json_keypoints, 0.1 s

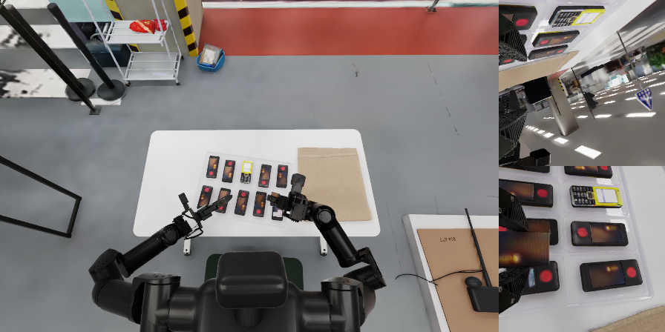R 421 -102 100, 40 26 -88, -14 -93 -34, 44. L 423 101 128, 57 -82 1, -31 -21 93, 61. Camera 66 -10 1243, 42 3 -91, 3 -100 -2
{"right": {"points": [372.8, -133.6, 205.8, 424.9, -72.9, 110.9, 416.2, -132.1, 89.5]}, "left": {"points": [354.8, 199.3, 126.9, 410.2, 92.1, 165.2, 435.5, 109.0, 90.1]}}

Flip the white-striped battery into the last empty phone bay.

{"right": {"points": [352.0, -123.9, 180.8, 404.5, -89.8, 74.6, 399.3, -145.8, 69.0]}, "left": {"points": [352.9, 198.2, 125.4, 408.4, 90.8, 163.7, 433.6, 107.9, 87.7]}}
